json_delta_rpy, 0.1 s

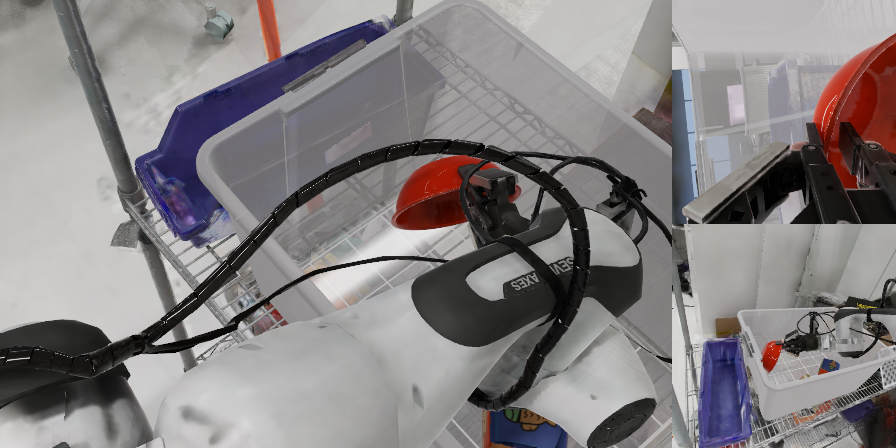R 822 100 145, 36 89 -27, -10 -25 -96, 21. Camera 357 -255 907, 34 44 -83, 79 -61 0

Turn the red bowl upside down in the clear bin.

{"arm": {"position": {"x": -4.7, "y": -10.2, "z": -4.2}, "rotation": {"roll": -3.3, "pitch": 1.4, "yaw": 0.0}, "grip": 0.39}}
